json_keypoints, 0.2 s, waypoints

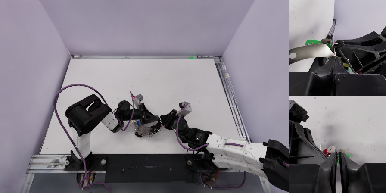R 215 -92 109, 85 34 -39, 8 -83 -56, 3. L 209 -53 98, 17 -97 -17, 9 -16 98, 1. Camera -110 11 854, 52 0 -86, 0 -100 0
{"right": {"points": [112.2, -133.3, 156.3, 213.7, -82.4, 115.8, 215.5, -101.6, 102.8]}, "left": {"points": [188.5, 63.3, 118.4, 210.2, -54.8, 108.7, 208.3, -51.5, 87.8]}}

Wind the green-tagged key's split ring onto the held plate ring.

{"right": {"points": [115.0, -134.5, 163.0, 217.8, -85.8, 123.5, 219.3, -102.2, 112.2]}, "left": {"points": [186.1, 62.2, 115.7, 209.4, -55.1, 101.5, 207.1, -51.4, 81.9]}}
